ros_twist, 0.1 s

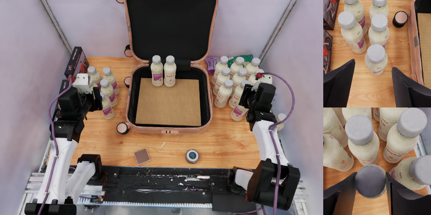R 363 -359 184, 87 -13 -47, -14 -99 1, 40. L 264 322 247, 92 5 -39, 5 -100 -1, 57. Camera -189 -25 961, 51 6 -86, 10 -100 -2

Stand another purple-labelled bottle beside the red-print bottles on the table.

right_twist: {linear: {x: -0.010, y: -0.003, z: -0.010}, angular: {x: 0.06, y: 0.10, z: -0.01}}
right_gripper: {position: 0.059}
left_twist: {linear: {x: 0.000, y: 0.000, z: 0.000}, angular: {x: 0.00, y: 0.00, z: 0.00}}
left_gripper: {position: 0.056}
